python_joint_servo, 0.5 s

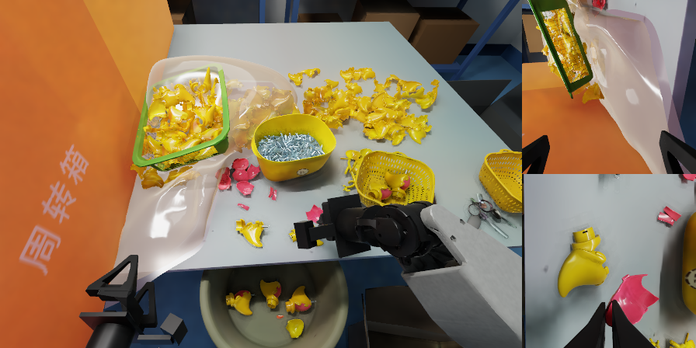R joints -20 -37 36 110 42 -27 71, 557 -116 75, 40 27 -88, 88 15 45, 5. L joints -29 -9 8 -126 -92 -12 25, 456 240 80, 95 -2 -32, -32 -1 -95, 89. Camera 360 26 537, 58 -2 -82, -1 -100 1
right.servo_j([-0.357, -0.650, 0.622, 1.921, 0.738, -0.474, 1.243])
right.gripper.move(0.005)
left.servo_j([-0.501, -0.162, 0.141, -2.204, -1.607, -0.214, 0.438])
left.gripper.move(0.089)

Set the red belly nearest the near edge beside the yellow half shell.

right.servo_j([-0.241, -0.760, 0.532, 1.956, 0.667, -0.401, 1.169])
right.gripper.move(0.001)
left.gripper.move(0.090)
